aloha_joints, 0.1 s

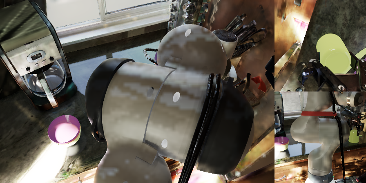R joints -25 13 -23 -124 9 137 13, 380 -412 262, 0 0 -100, 92 39 0, 63. Camera -6 -8 1007, 56 -20 -80, -33 -94 0
[-0.433, 0.229, -0.399, -2.169, 0.149, 2.393, 0.232, 0.72]

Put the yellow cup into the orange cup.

[-0.416, 0.190, -0.405, -2.185, 0.125, 2.375, 0.286, 0.26]
